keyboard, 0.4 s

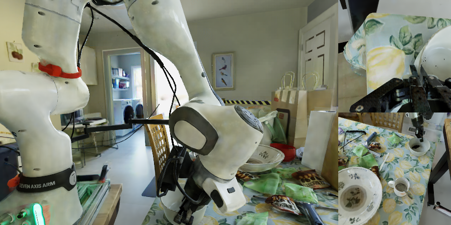R 12 335 473, -41 83 38, 28 -28 92, 7. Camera 380, 0 10 100, 100 4 0

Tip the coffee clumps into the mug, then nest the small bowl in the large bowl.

> r13 x7
